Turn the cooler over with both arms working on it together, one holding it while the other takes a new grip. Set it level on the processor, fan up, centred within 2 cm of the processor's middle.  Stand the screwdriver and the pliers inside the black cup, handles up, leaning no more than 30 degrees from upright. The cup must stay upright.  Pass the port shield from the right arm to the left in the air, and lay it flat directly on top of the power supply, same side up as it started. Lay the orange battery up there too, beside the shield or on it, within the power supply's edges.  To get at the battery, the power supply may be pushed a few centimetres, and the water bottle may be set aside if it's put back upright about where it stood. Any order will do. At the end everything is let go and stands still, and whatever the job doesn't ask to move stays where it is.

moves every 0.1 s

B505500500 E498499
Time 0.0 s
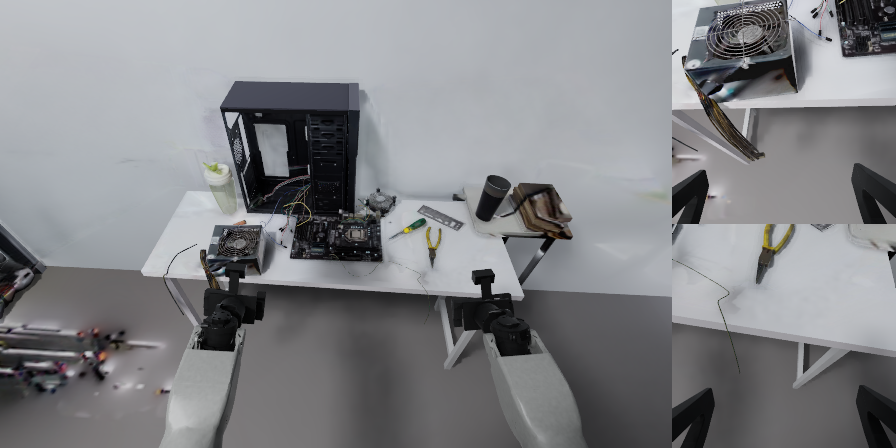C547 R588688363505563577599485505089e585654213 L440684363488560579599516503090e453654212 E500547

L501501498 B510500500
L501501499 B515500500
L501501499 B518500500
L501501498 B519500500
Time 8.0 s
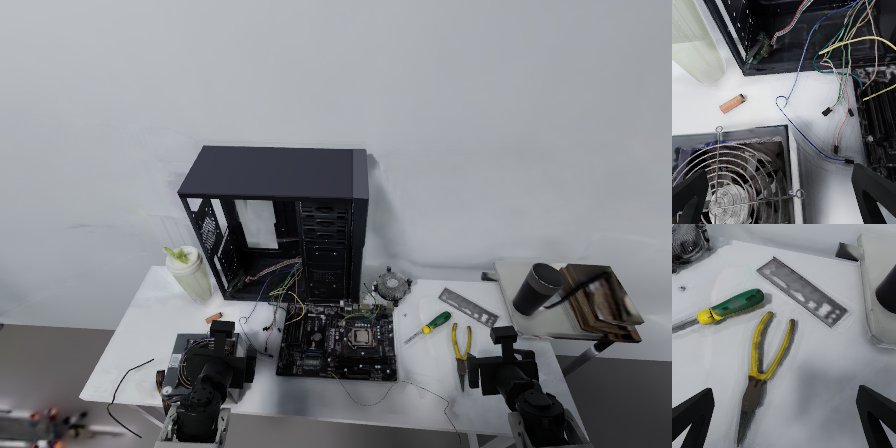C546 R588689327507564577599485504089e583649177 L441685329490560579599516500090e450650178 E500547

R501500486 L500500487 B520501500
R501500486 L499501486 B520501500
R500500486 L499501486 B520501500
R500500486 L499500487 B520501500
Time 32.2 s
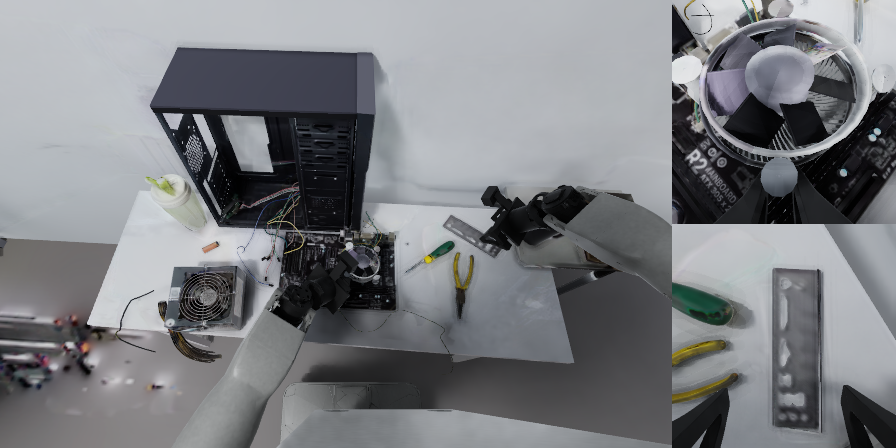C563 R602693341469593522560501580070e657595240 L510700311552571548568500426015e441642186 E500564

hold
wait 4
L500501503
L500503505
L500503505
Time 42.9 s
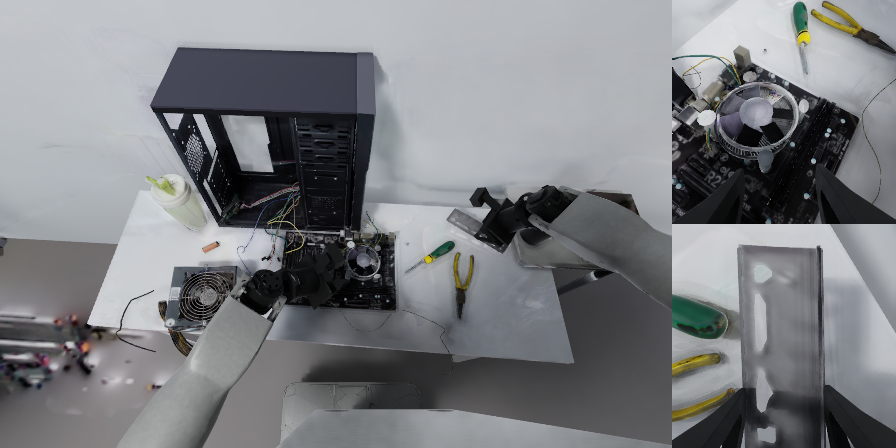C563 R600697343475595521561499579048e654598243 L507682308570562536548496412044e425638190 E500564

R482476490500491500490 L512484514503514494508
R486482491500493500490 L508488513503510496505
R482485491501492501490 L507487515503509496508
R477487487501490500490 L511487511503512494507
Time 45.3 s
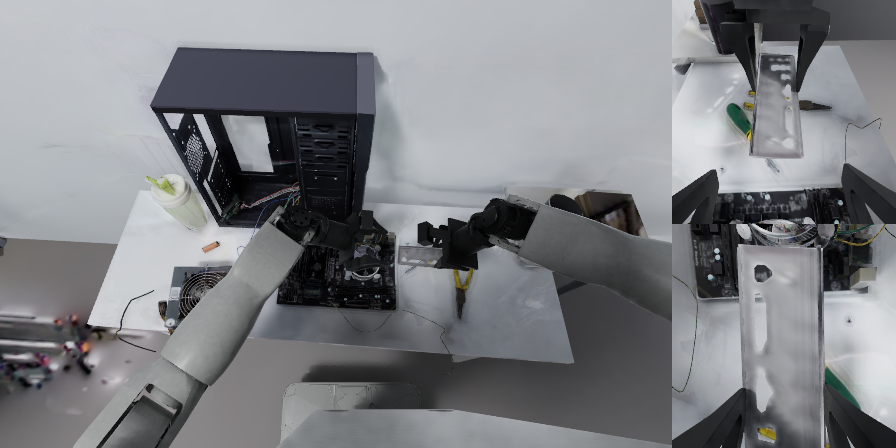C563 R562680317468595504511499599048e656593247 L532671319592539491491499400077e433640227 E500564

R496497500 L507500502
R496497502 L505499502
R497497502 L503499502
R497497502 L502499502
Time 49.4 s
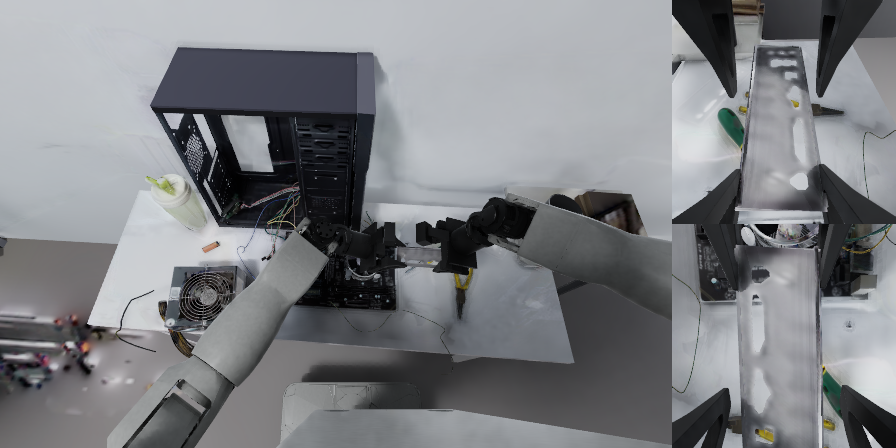C563 R561679317468595504509499600068e655593247 L544680318592539493492500400047e442642228 E500564

R506484499
R509479500
R514479503
R512487504501498499500 L486496496
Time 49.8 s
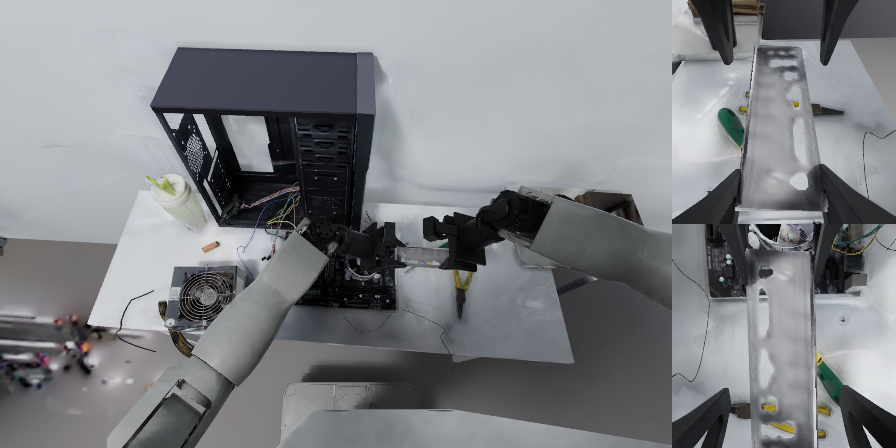C563 R563672317467594504509499600068e658589246 L544680318592539493492500400047e441642227 E500564

R509495504500496499500 L472492493
R507499505500496500500 L465493492
R505501504500496500500 L463495492499498501490
R505503505500495500500 L464493490
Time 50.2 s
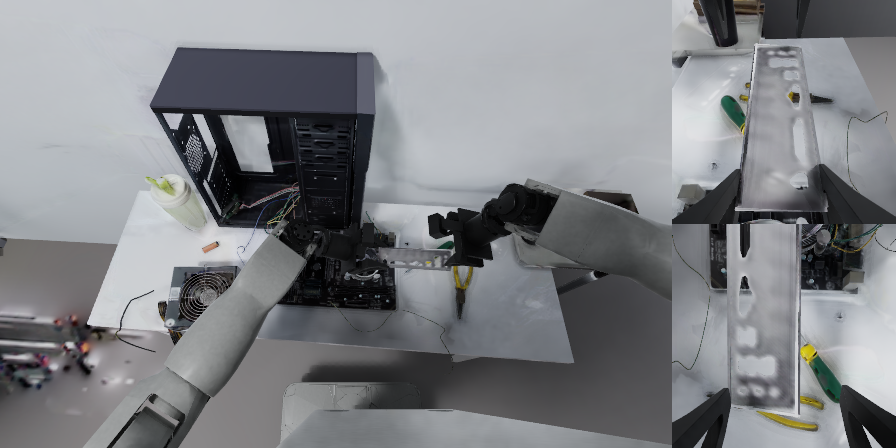C563 R565671318467594501503500600068e659588247 L531676316592539494493501400047e433641223 E500564

R504504504500495500500 L465491487
R503503504501497500500 L475497492
R501504503500497500500 L475496493
R501506503500495500500 L471491492
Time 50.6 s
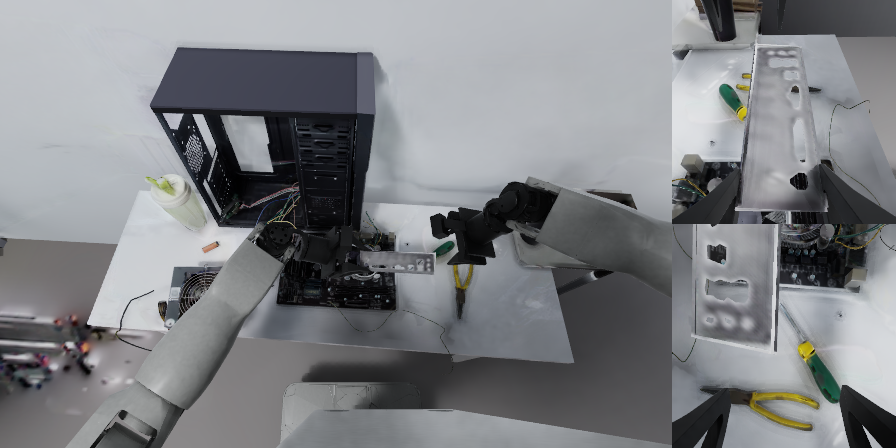C563 R566672319467594500498500600068e659587248 L521674312592539494494500400047e425639218 E500564

R503508505500494500500 L465489489500499500490
R502505504500497500500 L473496494
R502505505500497500500 L475497492
R502507505500495500500 L474492490
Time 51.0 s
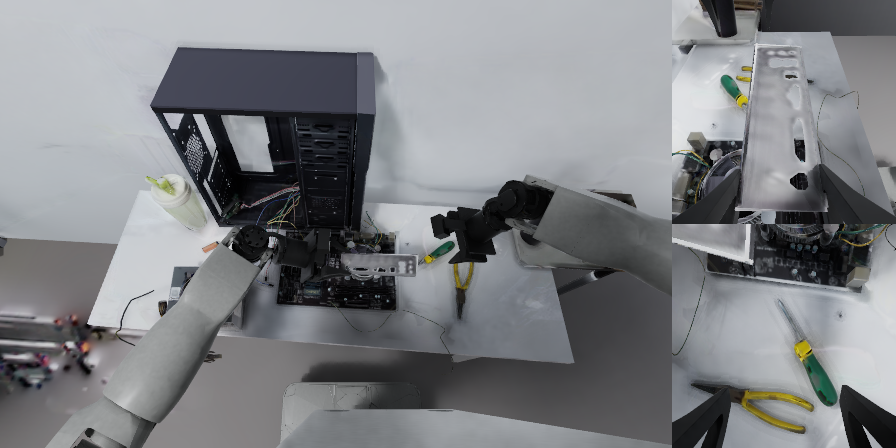C563 R567674320467594498494500600068e658588249 L511672310592540495495500400047e419636214 E500564

R502508505500495500500 L466489489
R501505504501497500500 L472496494
R502505504500496500500 L474497493499499501490
R503507504500495500500 L473492490
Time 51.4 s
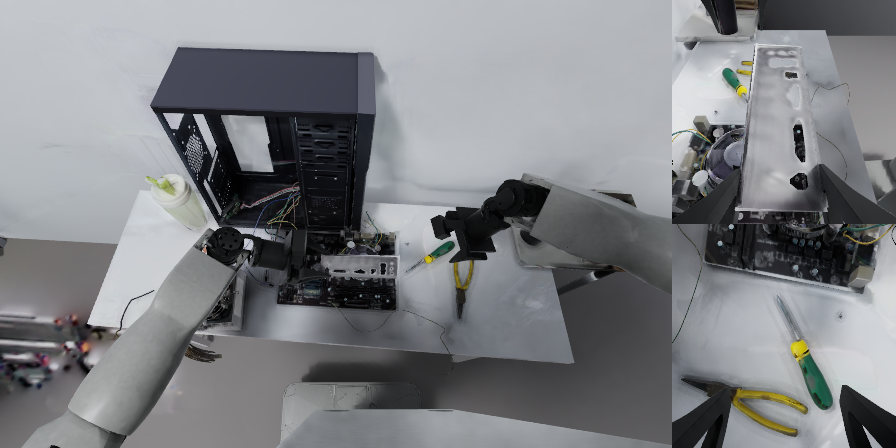C563 R569677322467594496488500599068e657588250 L499667307592539496496500400047e411632209 E500564

R504508506500495500500 L466491488
R501505504500497500500 L473497493
R502506504500496500500 L474498494500499501490
R503507505500495500500 L473495492
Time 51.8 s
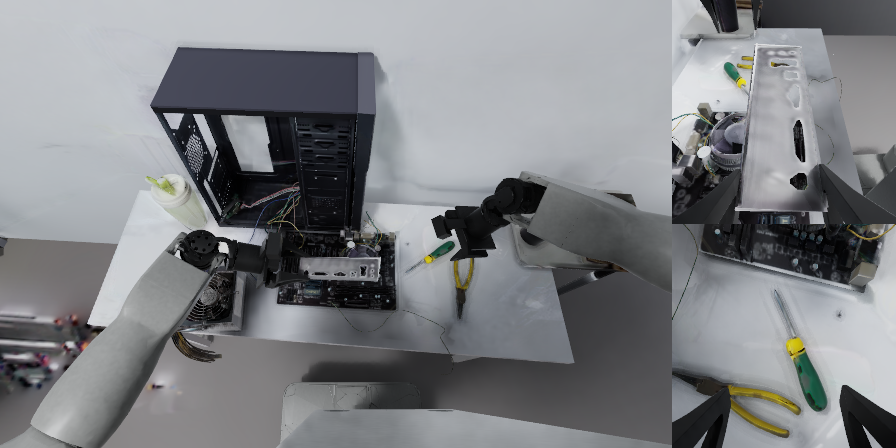C563 R570680324467594494483500598068e656589252 L488665305592539497497500400047e404628205 E500564

R505509506500495500500 L465495489
R503505505500497500500 L473499493
R503506504500497500500 L474500494
R504507505500495500500 L471499492500499499490
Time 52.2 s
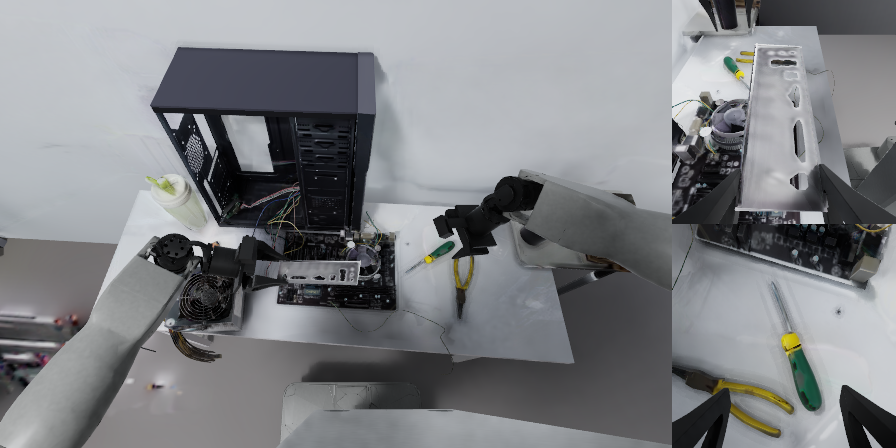C563 R571682326467594493478500598068e654590253 L477663303592539497497501400047e398624201 E500564

R505509506500494500500 L463500491
R504505505500496500500 L473503493e484486494
R503504505500497500500 L475504494e486487496
R504505505500496500500 L470502495
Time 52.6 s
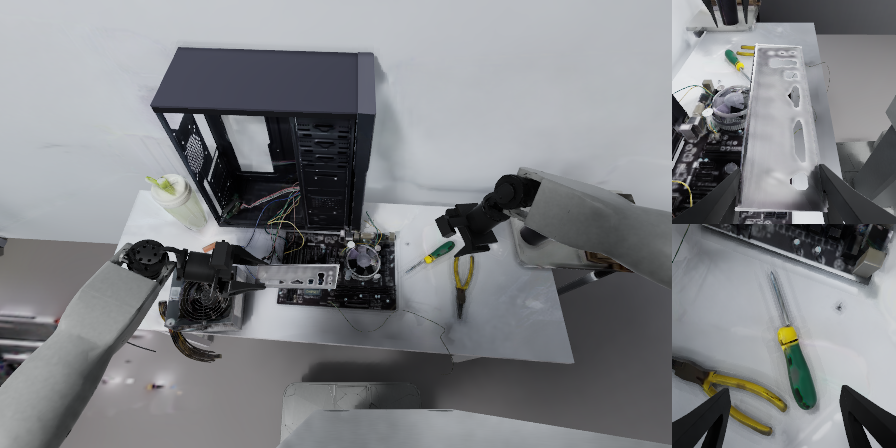C563 R573684328467594491473500596068e653590255 L466663300592538498498501400047e393619198 E500564

R504507505500495500500 L462504495
R502505503500496500500 L473505495
R503504503500496500496 L475505496
R504505504500495500500 L470504496500499500490
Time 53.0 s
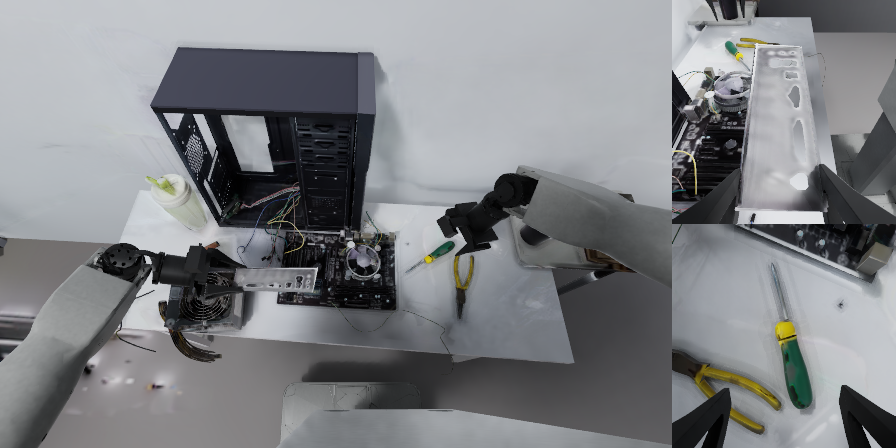C563 R574686329467594489469500595068e652591256 L456664299592539498498501400047e389615197 E500564

R505506505500495499500 L462507495
R503504504500496499500 L473505496
R502504504500496500500 L475505496
R503505504500495500500 L471504497
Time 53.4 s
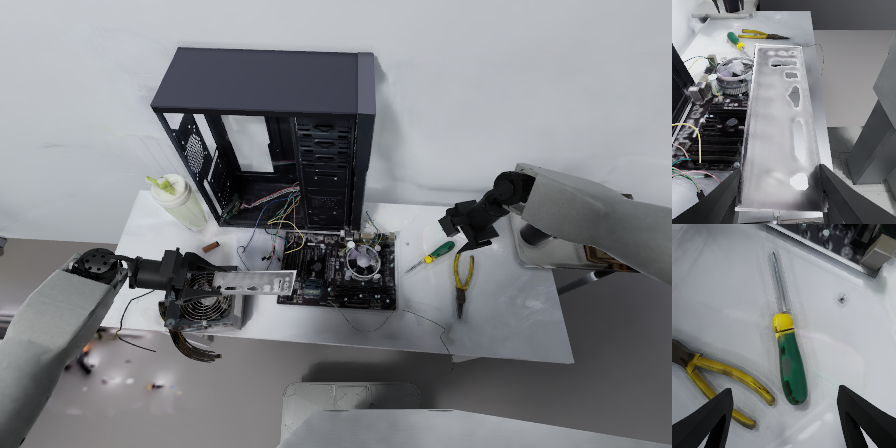C563 R576688331468594487463500593065e651591258 L443667298592539499499501400047e386612195 E500564

R506506505500495500500 L462508496
R503504503500497500500 L473505498
R503504504500496500493 L475504498
R505505504500495500493 L470504497500499500490e488487503
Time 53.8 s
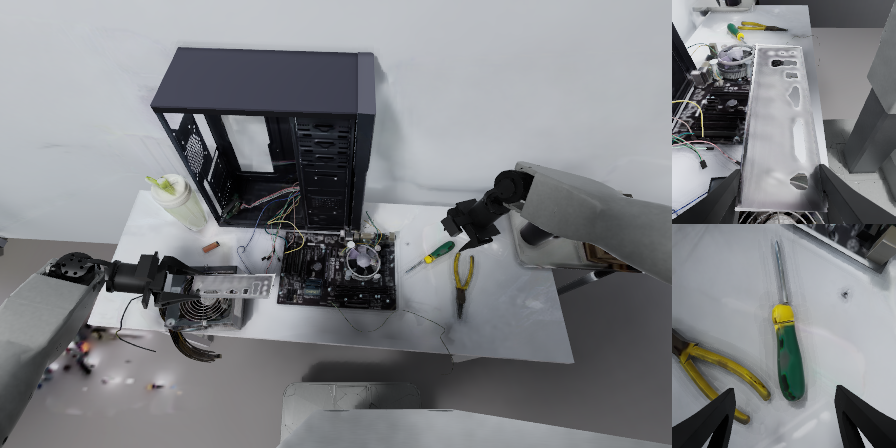C563 R578690332469594485458500591060e650592259 L432669297592539499499501400047e384610195 E500564

R506506506500495500500 L461507497e486484504
R504504504500496500500 L471504498
R504504504500496499500 L475505498
R505505504500495499500 L473508497
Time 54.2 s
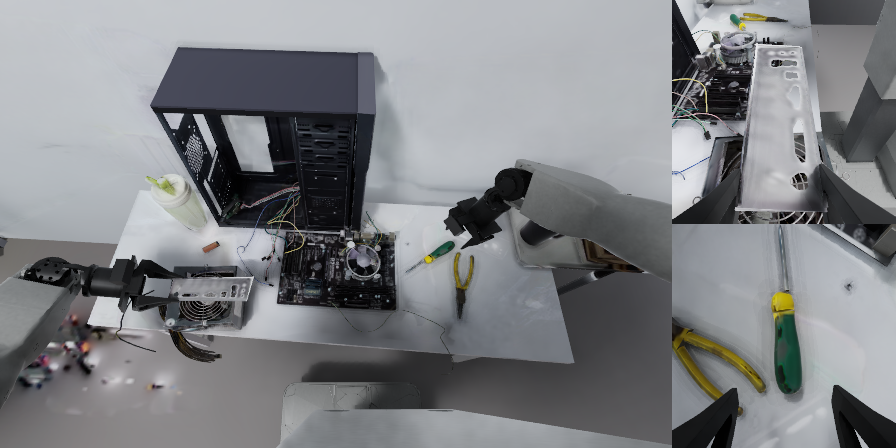C563 R580691334470594484453500588058e648592260 L419671295592540500500500400047e381605197 E500564

R505506505500495500500 L467511497e491489509
R503504504500497500500 L477506501500498500490e488486510
R503503503500497500493 L483507503
R503503502500496500493 L487509506
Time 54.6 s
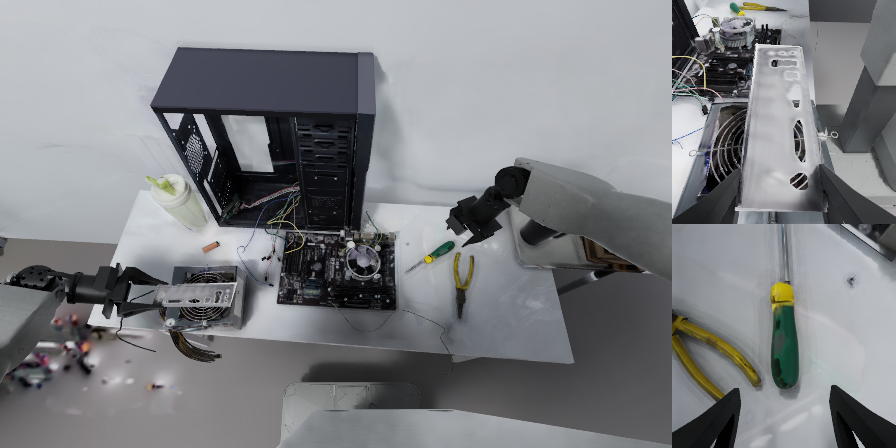C563 R581693336470594482450500586054e647593262 L410676294592540501501500400047e378603199 E500564

R504503503500497499500 L493513504
R503503502 L498514500e500500510
R501502502500498500500 L498511501e497497510
R501502501 L494505504
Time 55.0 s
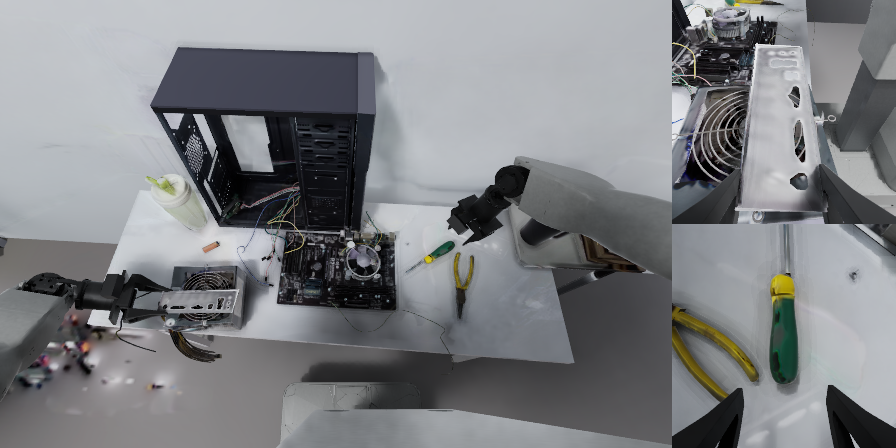C563 R582694337471594482448500585052e646593263 L410682292592539500500498400047e379604202 E500564

R502502501500498500500 L491500508
R502502501 L495502505
R502502501500498500500 L496505502
R501502501 L498506501e498497508
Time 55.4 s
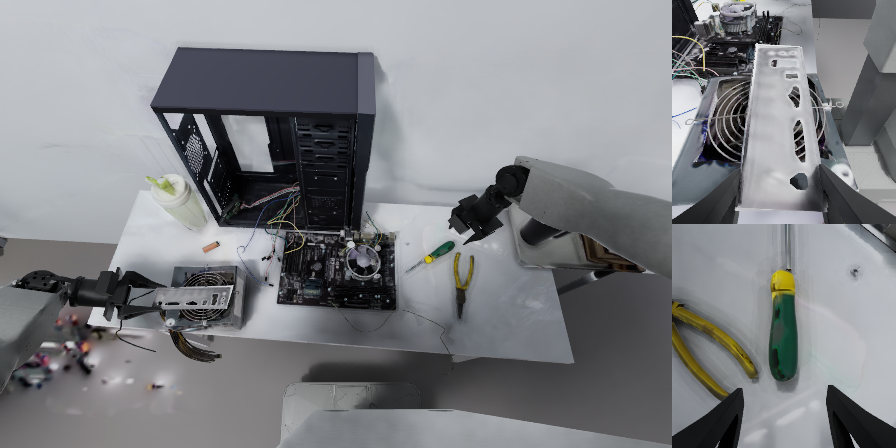C563 R583694337470594482447500585052e646593263 L407683294592540501501500400047e379604203 E500564

L501504501e497496507
L498499503
L495495506
L497496505
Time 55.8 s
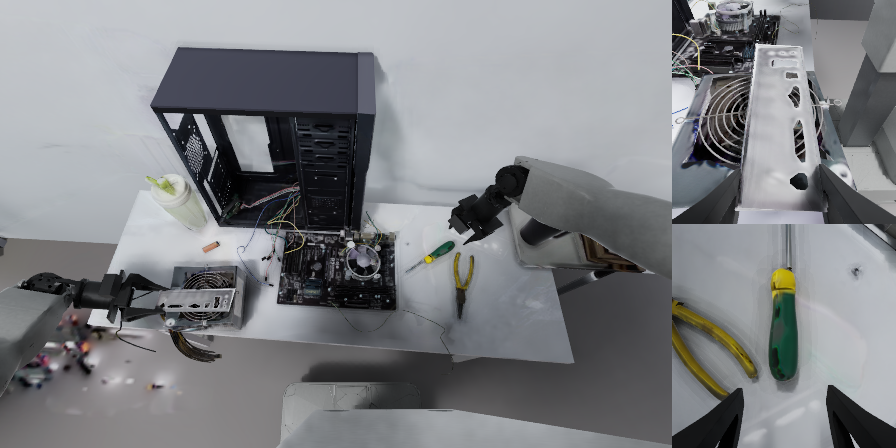C563 R583695337471594481446500584052e646593263 L408685293592539500501499400047e379604204 E500564

L499498503
L499498503
L499498503
L499498502
hold
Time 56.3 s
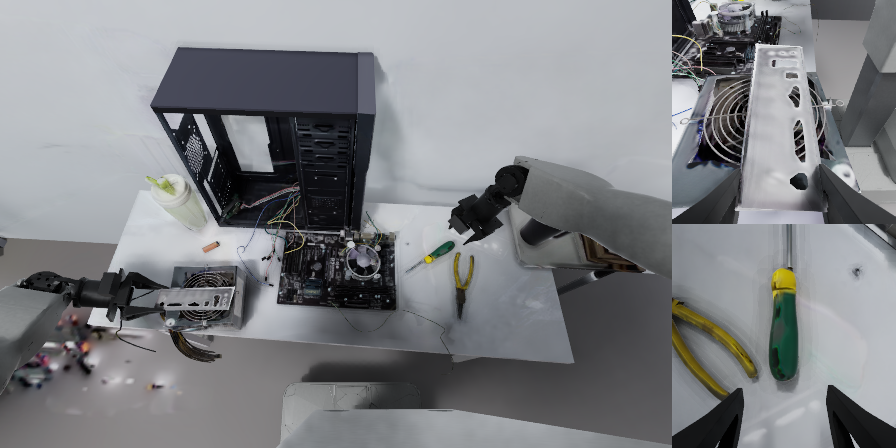C563 R583695337471594481446500584052e646593263 L408684294592539501501499400047e378604205 E500564

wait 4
L498501501
L495502503
L495503503
L497504503
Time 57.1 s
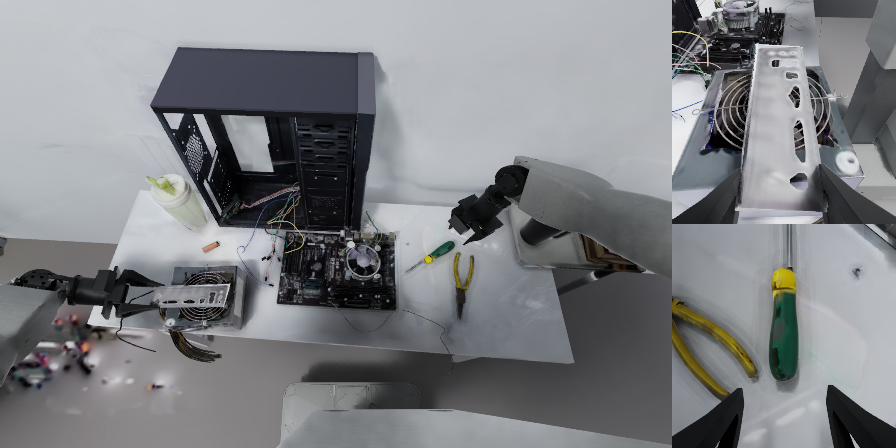C563 R583695337471594481446500584052e645593263 L405684295592540502502500400047e379604206 E500564

L500507501e501501508
L502509499e500500507
L500507500
L498505503
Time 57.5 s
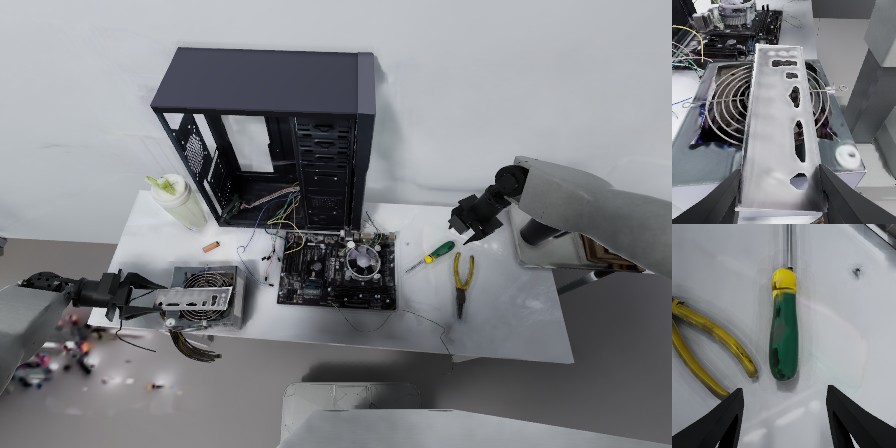C563 R583695337471594481446500584052e645593263 L405687295592540501501500400047e379605208 E500564

L500506502
L502508500
L504510498
L504510497
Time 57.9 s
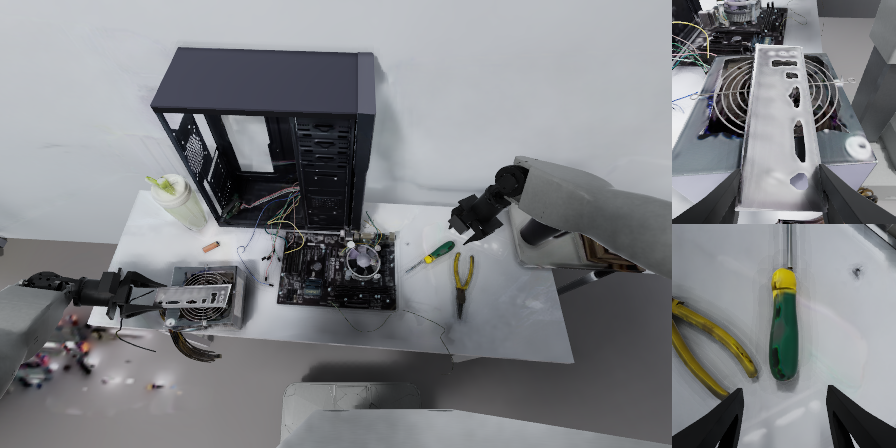C563 R583695337471594481446500584052e645593263 L404689296592539502502500400047e380606209 E500564

L503509498e501501506
L502509498e500500507
L500507500
L500500500500500500490
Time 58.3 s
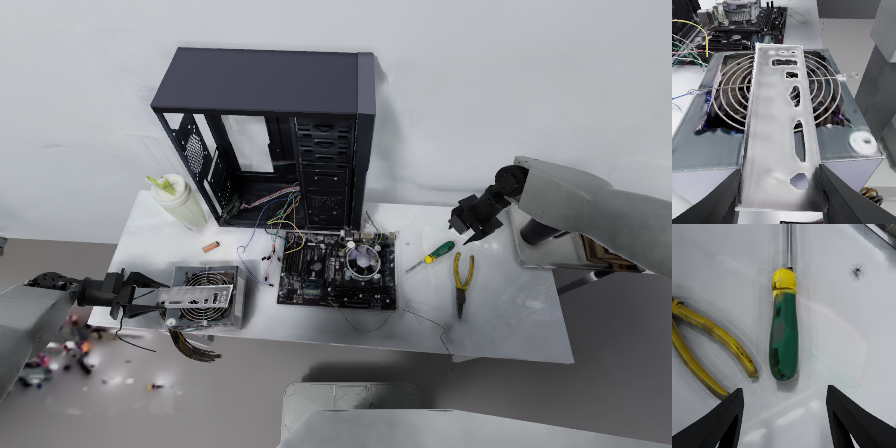C563 R583695337471594481446500584052e645593263 L405690296592539502502501400047e380606211 E500564

L500500500
hold
L501502499
L501501499500500500518
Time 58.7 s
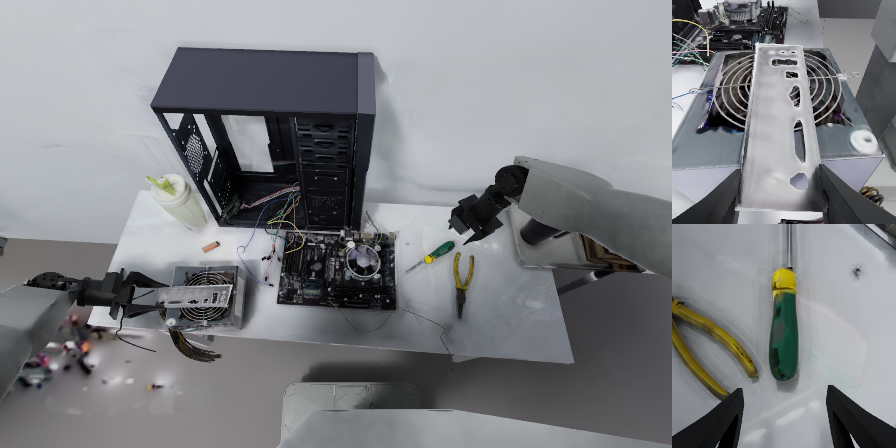C563 R583695337471594481446500584052e645593263 L404690296592539502502501400047e380606211 E500564

L501501498500500500518
L501501498500500500514
L501502498
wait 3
L503482502500500501500
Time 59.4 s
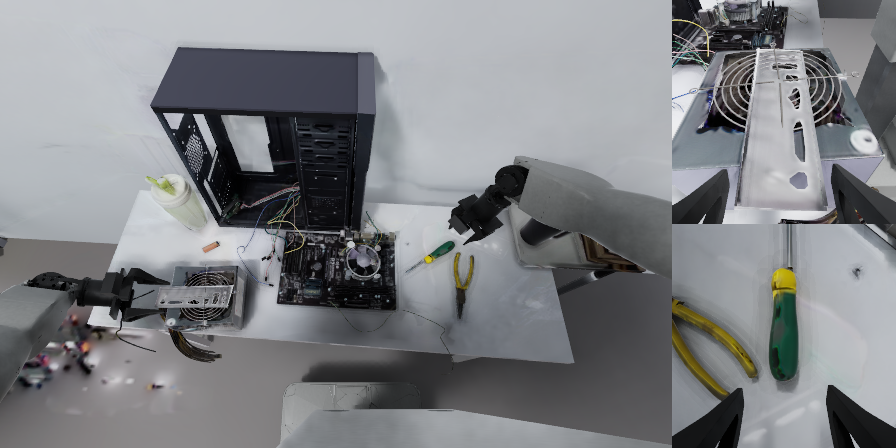C563 R583695337471594481446500584052e645593263 L405690297592538503502501400064e379605210 E500564

L506464505499499502500
L504468505498496507493
L501481508497492513493
L506493504495492515489
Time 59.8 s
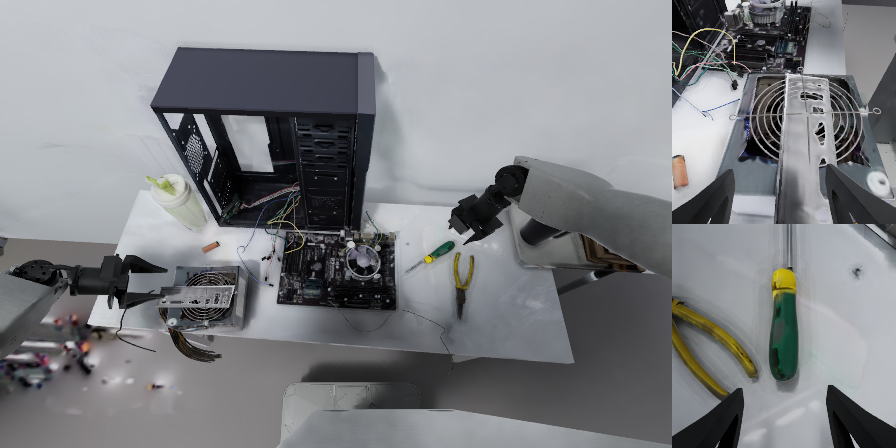C563 R583695337471594481446500584052e645593263 L408679302587549511512500401055e372594206 E500564

L511497502495492514494
L513497506496492513490
L512496508496492514493
L509494510497492513489
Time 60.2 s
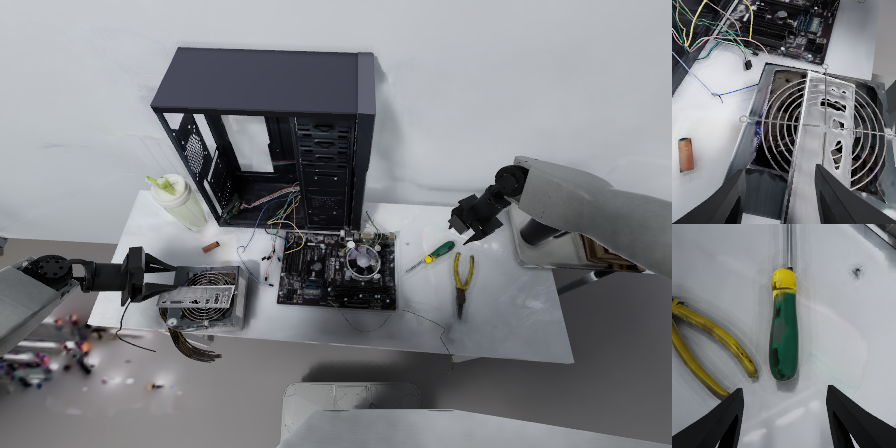C563 R583695337471594481446500584052e645593263 L414679305574564519526498403041e367585204 E500564

L508494508498493511493
L507497505498495509500
L504499500498498505500
L503499502498498504494
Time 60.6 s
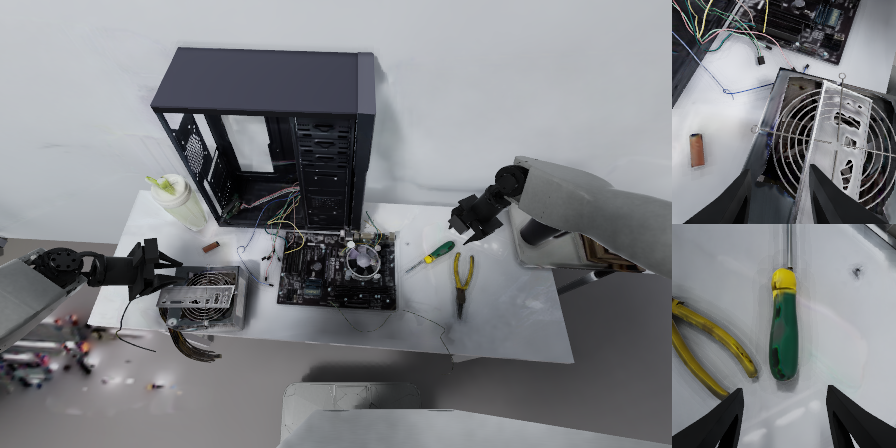C563 R583695337471594481446500584052e645593263 L417677307566572522532499405035e366581204 E500564

L501499504498496506494
L503497506499496506500
L505497505499497506500
L503498505499497506500
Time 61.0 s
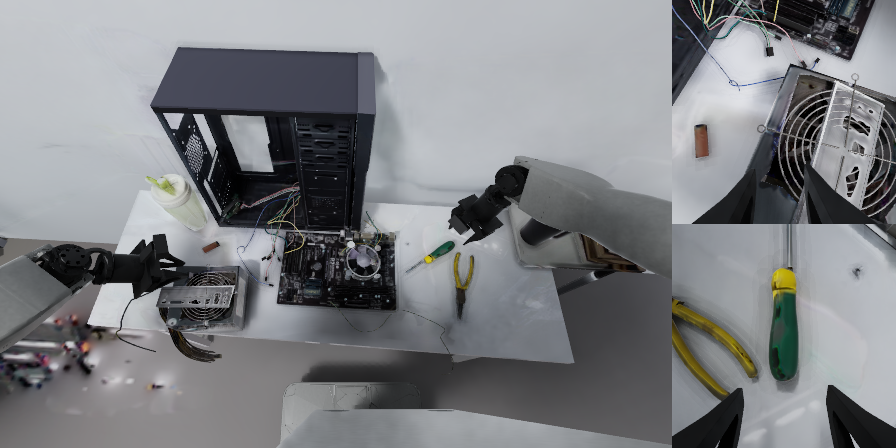C563 R583695337471594481446500584052e645593263 L418678309560577523538499407030e365580205 E500564

L502497504500498504500
L500497503
L498499502
L498500501
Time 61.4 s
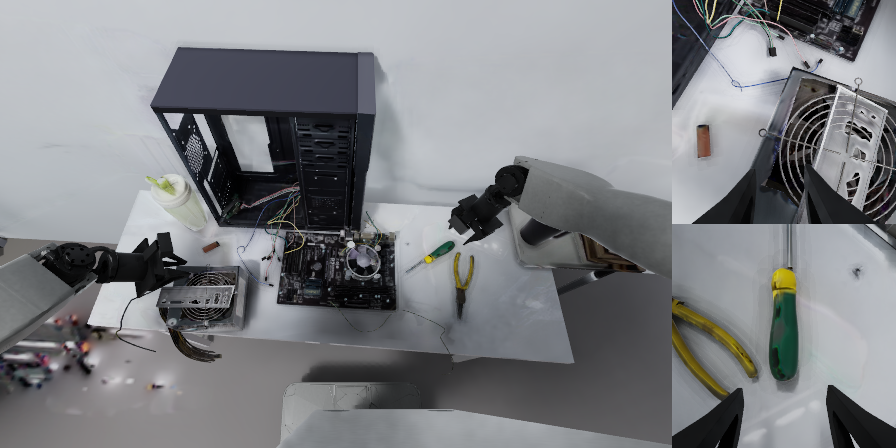C563 R583695337471594481446500584052e645593263 L419677309557578524539500408030e365580205 E500564

L498499501
L498499501
hold
hold
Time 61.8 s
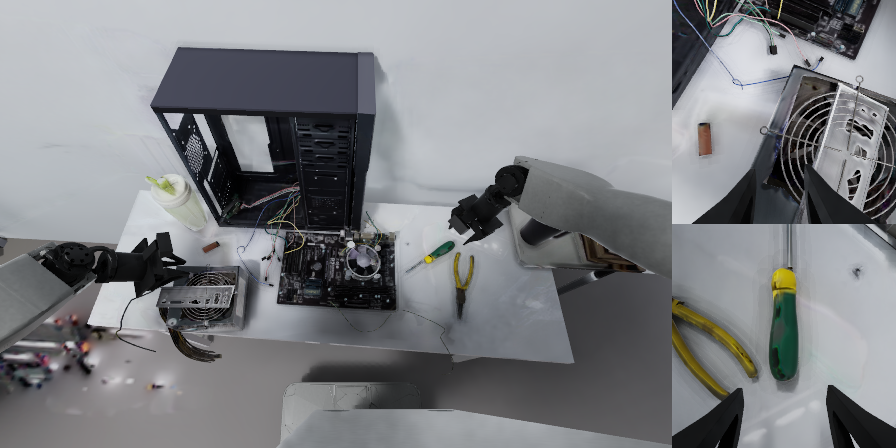C563 R583695337471594481446500584052e645593263 L418677309557579524539500408030e365579205 E500564

hold
L498505514502501494495
L496511527504503489495
L498511528504501490500
L501512527504501489494
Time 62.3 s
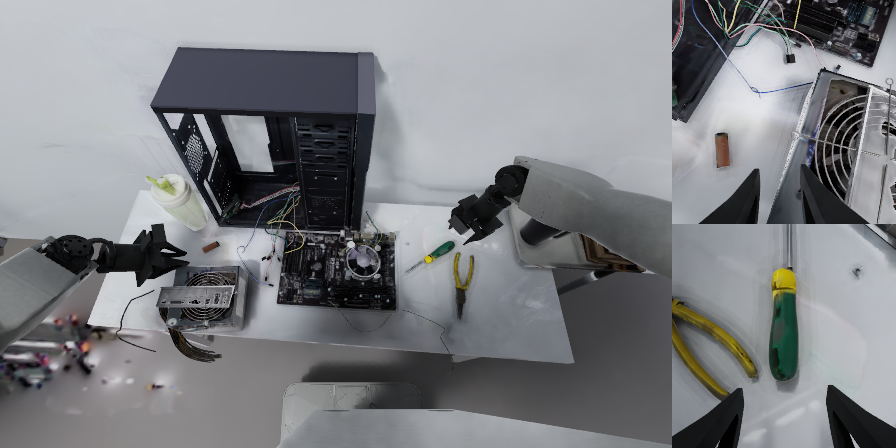C563 R583695337471594481446500584052e645593263 L416680317566571525536499407024e371591208 E500564

L500511531505503487494
L496509529504500491500
L500509529504501490496
L500510529505503488495
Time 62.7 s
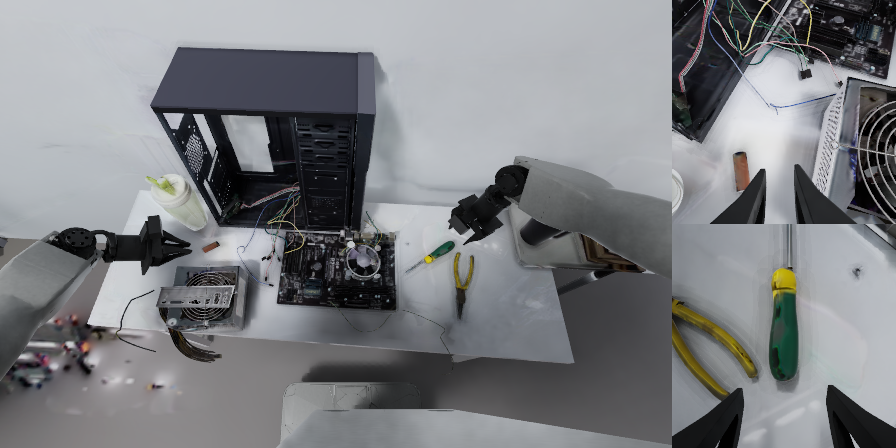C563 R583695337471594481446500584052e646593263 L414685326575561525533499405016e378603214 E500564

L498509526504500492500
L505503516502500495500
L504507513502502493500
L497517518503502491500
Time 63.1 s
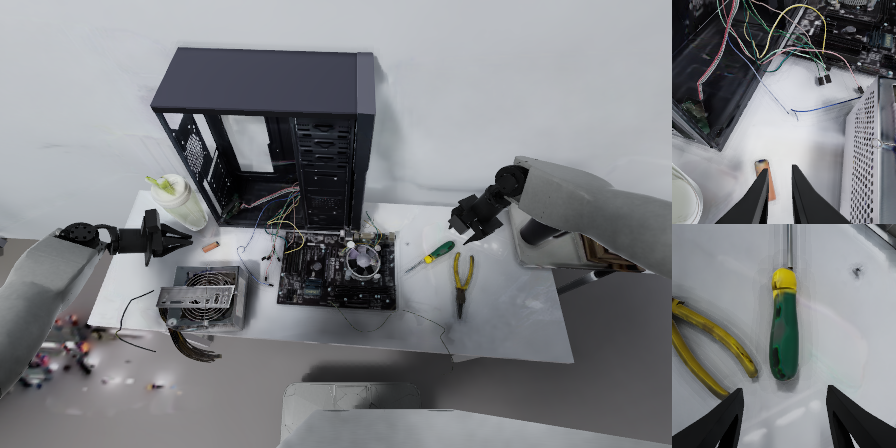C563 R583695337471594481446500584052e645593263 L413687332580554526531500405014e384609221 E500564

L501519518503500493500
L509517511501500496500
L506515504500500499508
L500517500500500500508
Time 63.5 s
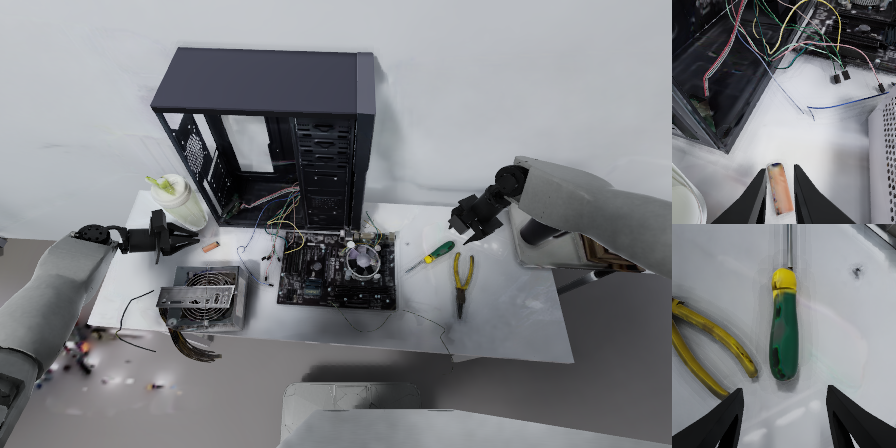C563 R583695337471594481446500584052e646593263 L414695336583549527531500405019e393616230 E500564

L501515500500500500509
L503513501500500499505
L506511500
L504507500
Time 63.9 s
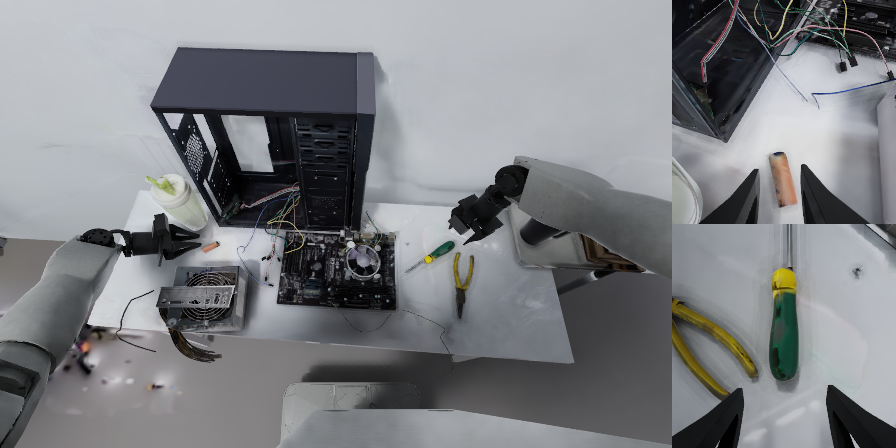C563 R583695337471594481446500584052e646593263 L413700337583549528532500405025e395618232 E500564

L503506499500501500520
L502507499500501500520
L502508499500501499511
L504508499
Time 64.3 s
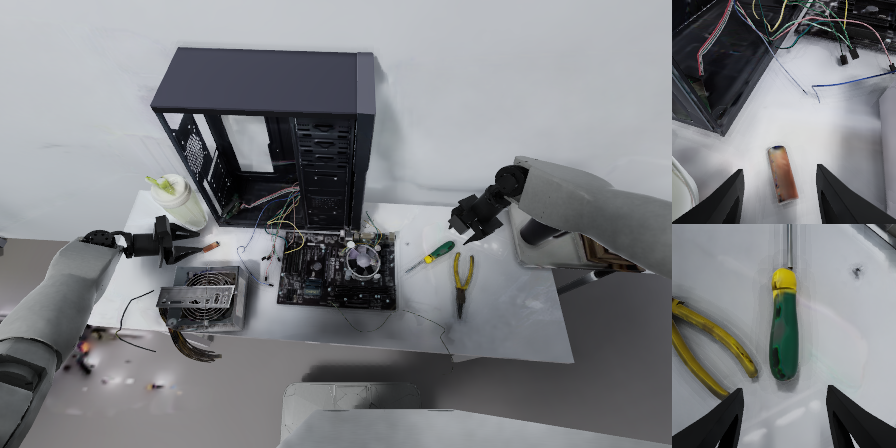C563 R583695337471594481446500584052e646593263 L413702336583549527531500405045e397619234 E500564

L504507499
L504504500
L503502500
L502501500
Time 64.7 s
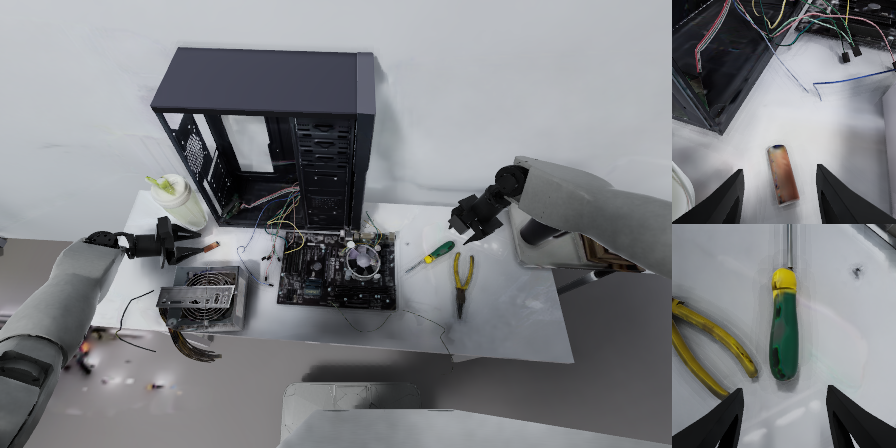C563 R583695337471594481446500584052e646593263 L413703337583548527531500405045e398619235 E500564

L502501499
L503501499
L503501498
L503501498
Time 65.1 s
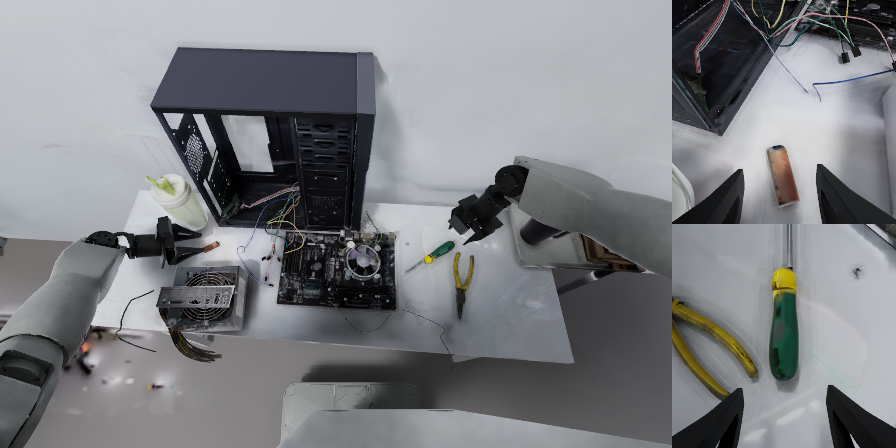C563 R583695337471594481446500584052e646593263 L413703337583548527531500405045e398619235 E500564

L502501499
hold
hold
hold
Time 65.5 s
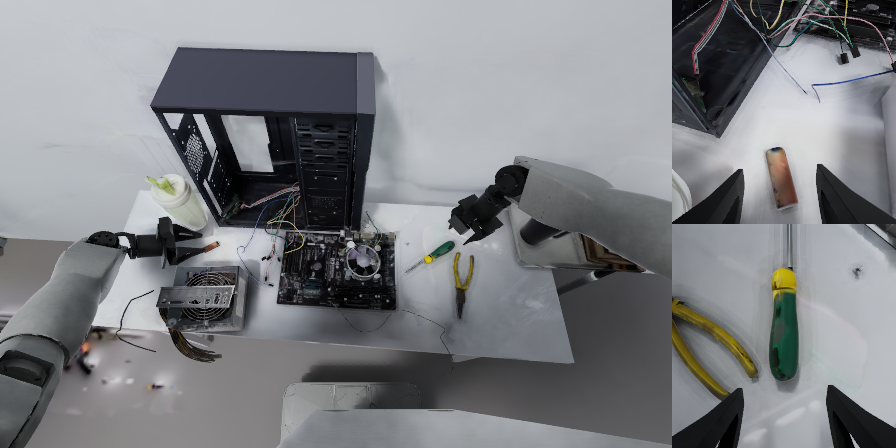C563 R583695337471594481446500584052e646593263 L414703337583548527531500405045e398620235 E500564

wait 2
L501502500
L503505500
L504505501
L505505502
L504503504
